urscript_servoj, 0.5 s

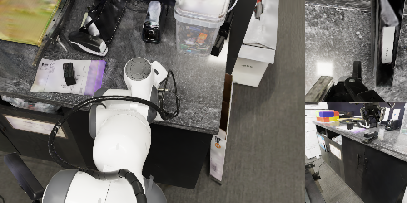R joints -5 26 11 -108 -9 153 0, 715 64 97, 32 4 -95, -16 99 -1, 62. Camera 87 -118 1139, 51 13 -85, 25 -97 1
servoj([-0.0959, 0.4608, 0.1943, -1.8821, -0.1494, 2.6740, 0.0049])
rq_move(77)

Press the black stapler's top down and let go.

servoj([-0.0854, 0.4932, 0.1848, -1.8889, -0.1623, 2.7142, 0.0182])
rq_move(233)
